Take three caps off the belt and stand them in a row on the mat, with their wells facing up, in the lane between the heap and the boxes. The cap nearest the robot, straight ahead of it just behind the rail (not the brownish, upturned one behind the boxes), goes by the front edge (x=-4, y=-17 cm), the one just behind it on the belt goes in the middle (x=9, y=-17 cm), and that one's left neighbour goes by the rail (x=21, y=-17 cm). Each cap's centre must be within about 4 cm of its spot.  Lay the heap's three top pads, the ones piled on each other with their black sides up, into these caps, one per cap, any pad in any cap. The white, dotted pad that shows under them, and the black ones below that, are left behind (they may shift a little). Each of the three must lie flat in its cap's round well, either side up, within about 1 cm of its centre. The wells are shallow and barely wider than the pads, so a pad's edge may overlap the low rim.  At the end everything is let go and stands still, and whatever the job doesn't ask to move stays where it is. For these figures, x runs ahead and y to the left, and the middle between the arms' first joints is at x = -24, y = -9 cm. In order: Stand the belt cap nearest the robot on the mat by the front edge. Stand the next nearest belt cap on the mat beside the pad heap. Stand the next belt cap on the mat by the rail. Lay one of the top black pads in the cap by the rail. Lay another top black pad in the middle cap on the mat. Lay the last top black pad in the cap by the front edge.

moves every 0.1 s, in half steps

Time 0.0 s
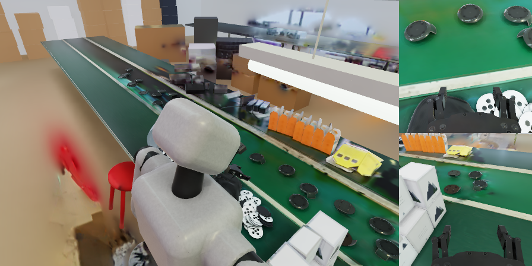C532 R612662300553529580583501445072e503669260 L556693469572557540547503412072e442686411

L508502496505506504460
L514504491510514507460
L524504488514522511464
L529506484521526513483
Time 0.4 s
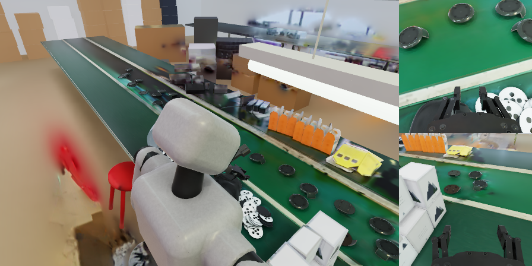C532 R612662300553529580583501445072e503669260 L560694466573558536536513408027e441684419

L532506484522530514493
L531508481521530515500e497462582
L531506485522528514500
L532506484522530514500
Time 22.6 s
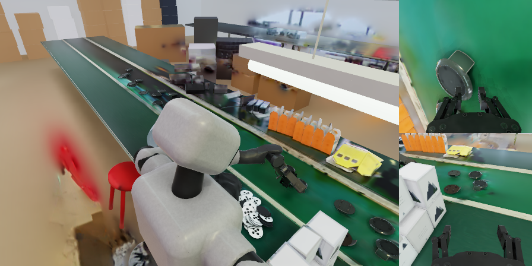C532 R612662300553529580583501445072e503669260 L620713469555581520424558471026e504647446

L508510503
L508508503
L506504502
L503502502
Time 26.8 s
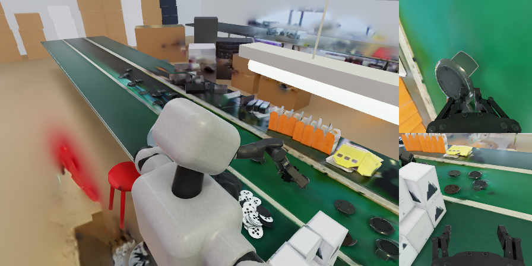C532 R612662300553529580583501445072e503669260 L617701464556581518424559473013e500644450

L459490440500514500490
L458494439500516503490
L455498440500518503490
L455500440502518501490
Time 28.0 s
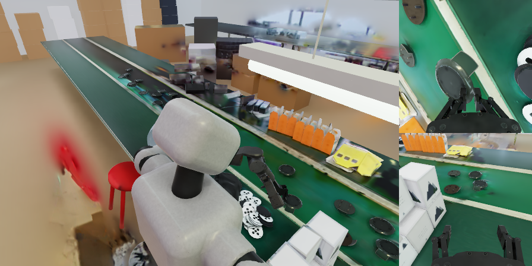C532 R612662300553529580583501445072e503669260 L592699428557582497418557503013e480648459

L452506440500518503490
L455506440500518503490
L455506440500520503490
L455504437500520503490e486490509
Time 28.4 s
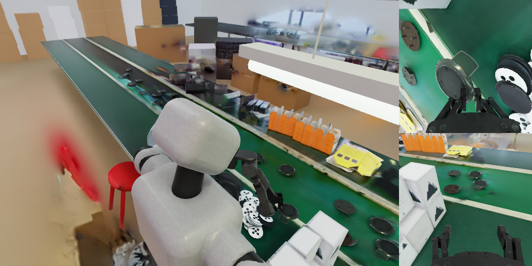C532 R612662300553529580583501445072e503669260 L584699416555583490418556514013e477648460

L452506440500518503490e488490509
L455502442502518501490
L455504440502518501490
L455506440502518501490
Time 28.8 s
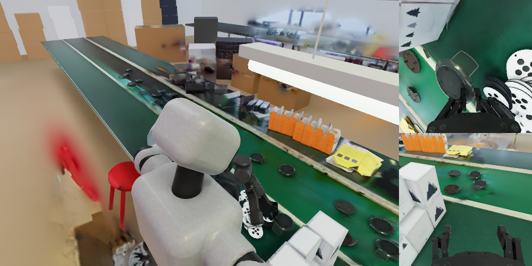C532 R612662300553529580583501445072e503669260 L575699404553583484421556525013e475647461

L454520441499518502490
L457530444499516502490
L461532449500514503490
L473520465500510503490
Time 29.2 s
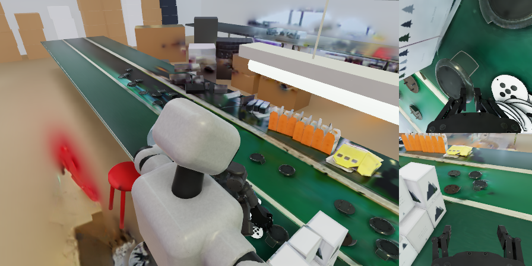C532 R612662300553529580583501445072e503669260 L568704395551584479423555533013e474649461

L484524478
L489532484
L486536485499502502490
L490530490
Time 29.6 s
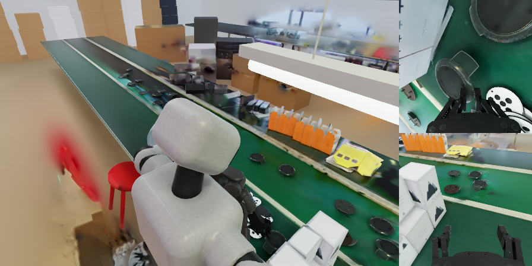C532 R612662300553529580583501445072e503669260 L567709392551583478424555534013e473651460

L490526493499502502490
L492520491
L492518494
L493518492
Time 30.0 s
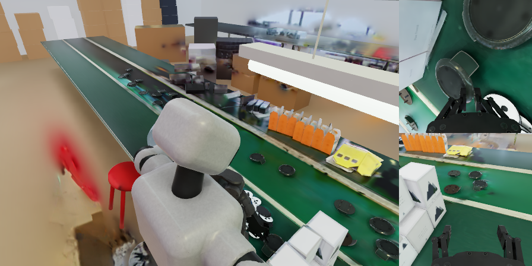C532 R612662300553529580583501445072e503669260 L566712391550583477424555535013e473652459

L493518492500502503490
L493518492
L495512496
L495506496
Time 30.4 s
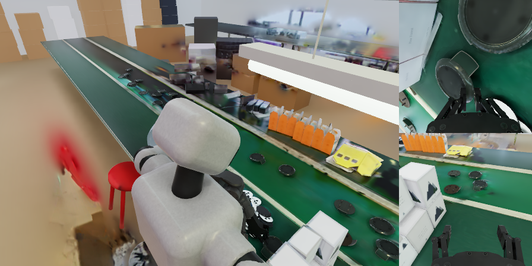C532 R612662300553529580583501445072e503669260 L565714390550584477424555535012e473652459

L495506496
L495506496
L495506496
L495506496
L495506496
L495504496
L494502498500500500514
L494500498500500500511
L490488500499502502508
L490474507
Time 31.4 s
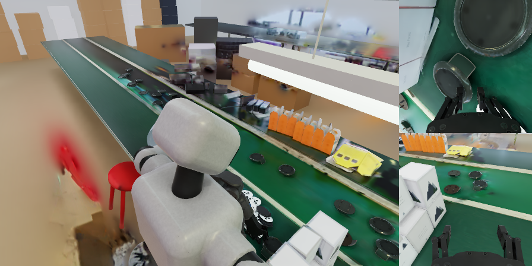C532 R612662300553529580583501445072e503669260 L563714390548584476424554535023e472652459

L500454517501496498500
L511442523501492496500
L525444541502488494500
L530456557501484496500
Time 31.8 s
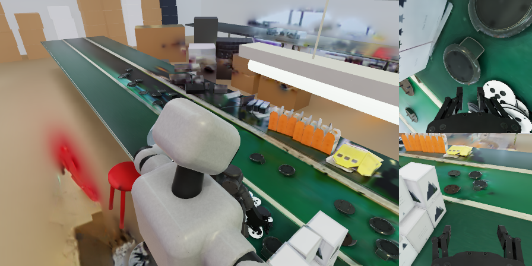C532 R612662300553529580583501445072e503669260 L565705395551584479422555531023e471649461

L532460561501484496500
L532476568502482497500
L534486572501482496500
L534492575501480496500
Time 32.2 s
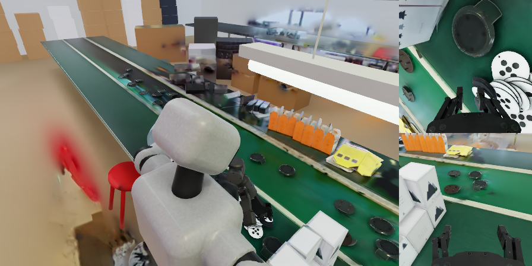C532 R612662300553529580583501445072e503669260 L571701408554583486420556521023e469647463

L523494547501488498500
L522496544501488498500
L529496559501484496500
L534494572501482496500
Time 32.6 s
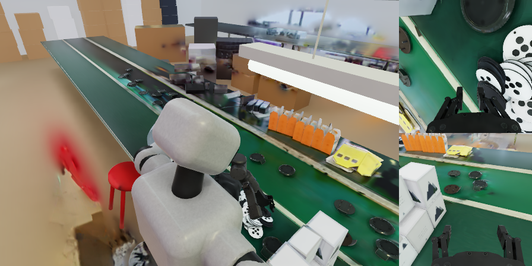C532 R612662300553529580583501445072e503669260 L576701418557582491419557514023e468646463

L520496547501488498500
L521496545501488498500
L529494559501486496500
L535494573501482496500
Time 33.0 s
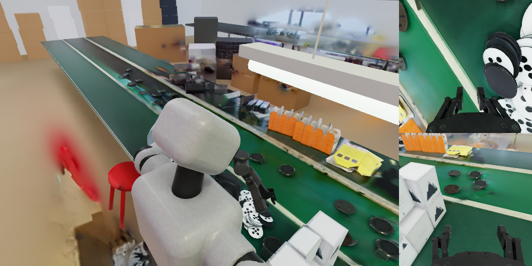C532 R612662300553529580583501445072e503669260 L580702429558582497419558506023e469646463

L521494545500488497500
L522492544500488497500
L529494559501484496500
L535494573501482496500
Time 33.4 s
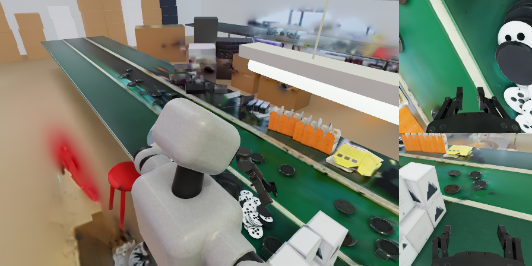C532 R612662300553529580583501445072e503669260 L585702440559581503419559498023e470646463

L522494544501490498500
L522492544502488497500
L529494556501484496500
L534494572501482496500
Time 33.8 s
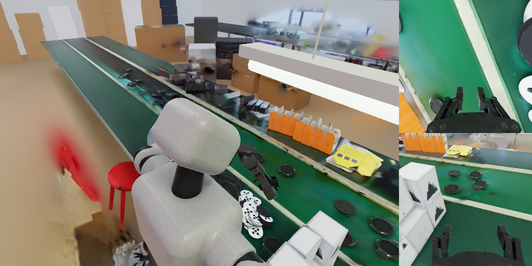C532 R612662300553529580583501445072e503669260 L590703450559580509421560490023e472646462

L522492544500490497500
L522492544500490497500
L530494557501484496500
L534492572501480496500
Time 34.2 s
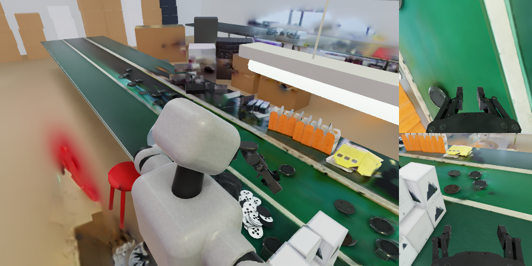C532 R612662300553529580583501445072e503669260 L595703461559579514423561483023e476646461

L522492544500490497500
L521492545500490497500
L530494557501484496500
L533492569502482497500
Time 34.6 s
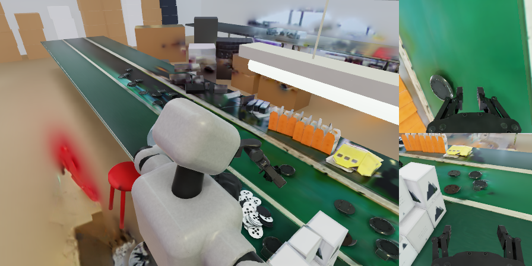C532 R612662300553529580583501445072e503669260 L599704471559579520425562475023e480647460

L521492543501490498500
L521494545501490496500
L529500559501486496500
L530502564500484497500
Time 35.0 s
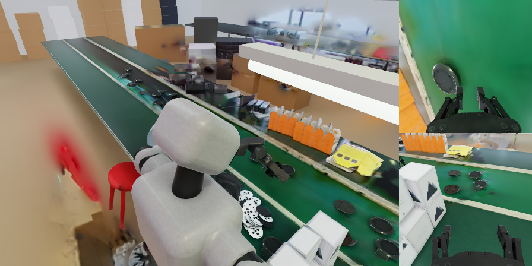C532 R612662300553529580583501445072e503669260 L604705481558578525429563469023e486646458

L522496541500490497500
L517498535501492498500
L520502534501494498500
L518502533500494497500
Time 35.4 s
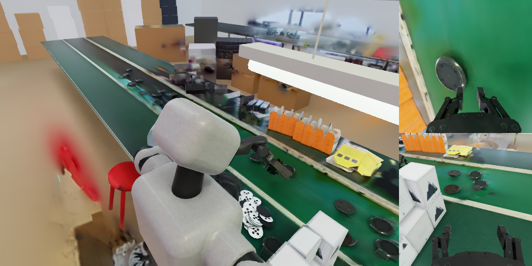C532 R612662300553529580583501445072e503669260 L607707488557577528431563466023e491646456

L511498528500494497500
L511496523
L511496518501496498500
L511496516
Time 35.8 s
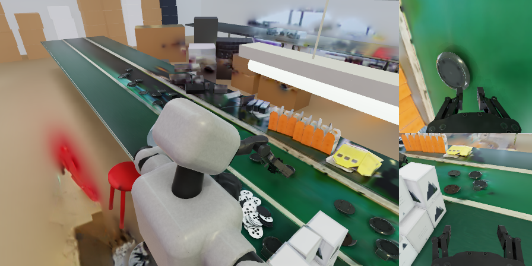C532 R612662300553529580583501445072e503669260 L609708492556577530432564464023e494646454

L509496514
L508496516501496498500
L508496516
L507494510
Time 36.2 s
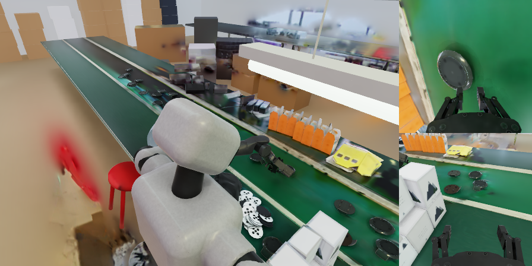C532 R612662300553529580583501445072e503669260 L610709494556577531432564463023e496645453

L504492508
L502490504
L503490502
L503490502
L503492502
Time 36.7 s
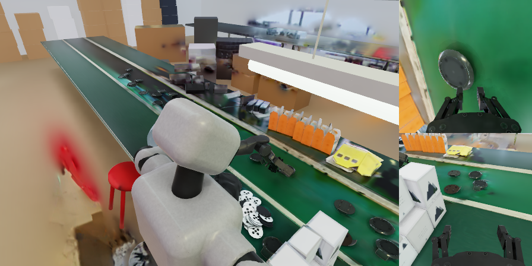C532 R612662300553529580583501445072e503669260 L610709495556577531433564463023e497645453

L503494502
L502496501
hold
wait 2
L504504498
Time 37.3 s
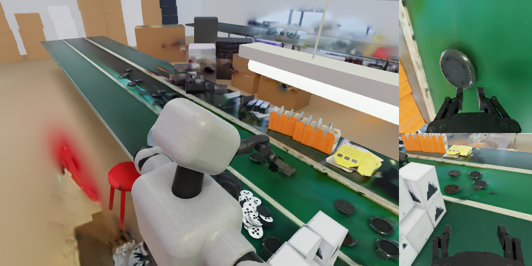C532 R612662300553529580583501445072e503669260 L610708495556577531433564463023e497645453

L507508498
L508512496
L504510498
L504510498
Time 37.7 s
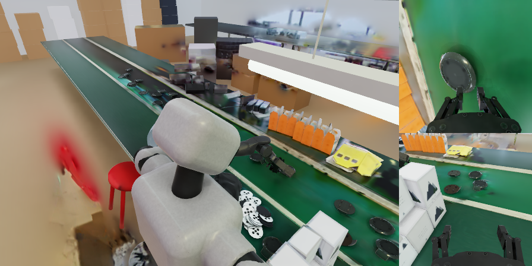C532 R612662300553529580583501445072e503669260 L612709495556576531433564463023e499645451

L506514499
L507514498
L507514500
L509514502
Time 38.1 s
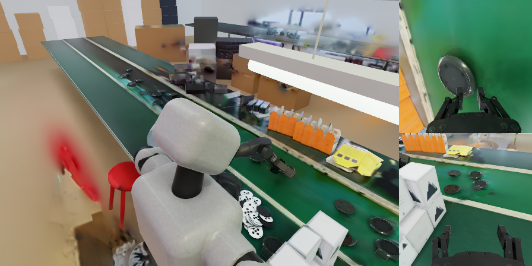C532 R612662300553529580583501445072e503669260 L613712495556577531433564463023e501646449

L504510501
L503510502
L505510504
L506510502
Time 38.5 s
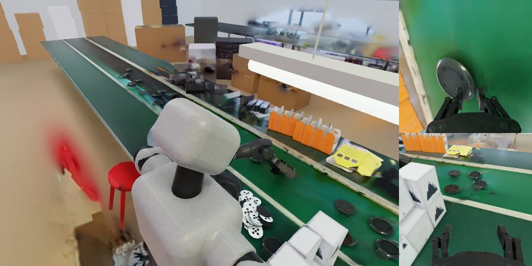C532 R612662300553529580583501445072e503669260 L614714495556577531433564463023e503645447

L506508502
L502508501
L499508502
L500508500
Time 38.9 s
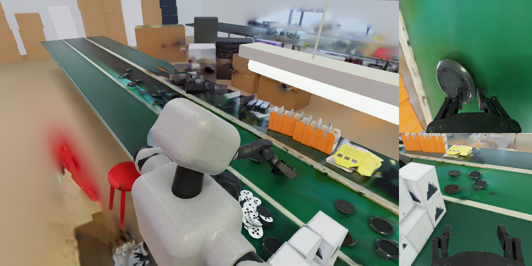C532 R612662300553529580583501445072e503669260 L615714496556576532433565463023e505645446

L498508499
L500500500
hold
hold
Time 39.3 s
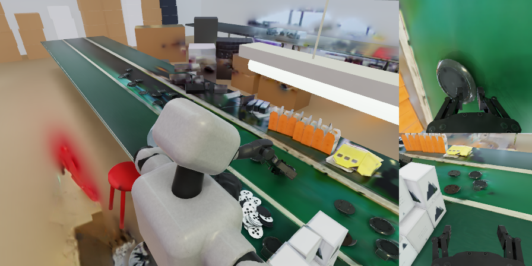C532 R612662300553529580583501445072e503669260 L615714496556576532433565463023e505645446

hold
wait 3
L500504500500500500494
L502506501500500500494
L502506501500500500489
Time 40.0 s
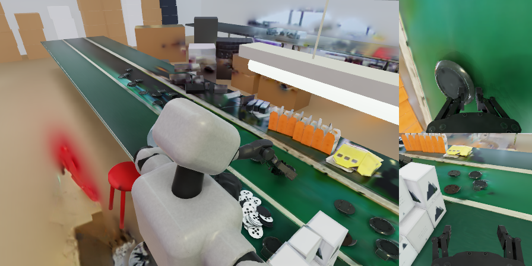C532 R612662300553529580583501445072e503669260 L615715496556577531433564463016e506645445

L502504501500500500490
L502502501501500498492
L500502500501500498493
L500502497500500500495
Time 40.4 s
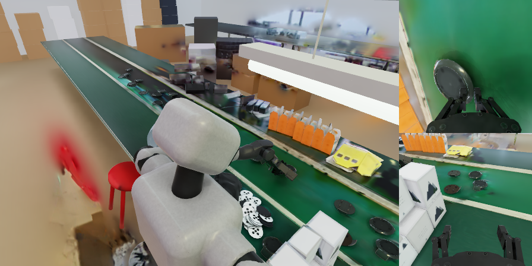C532 R612662300553529580583501445072e503669260 L616715496557576531433565463013e506645445

L497502500500498500495
L497502500500498500504
hold
hold
